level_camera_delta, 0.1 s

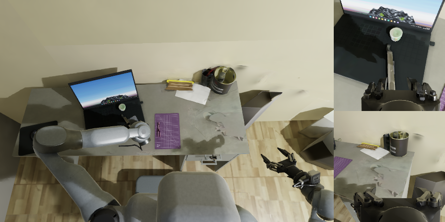R 480 1009 238, -29 60 75, 94 2 35, 89. L -195 1165 428, -27 85 44, 85 0 53, 47. Camera 1242, 0 91 41, 100 1 0

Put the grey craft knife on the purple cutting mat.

L491500501500496501501
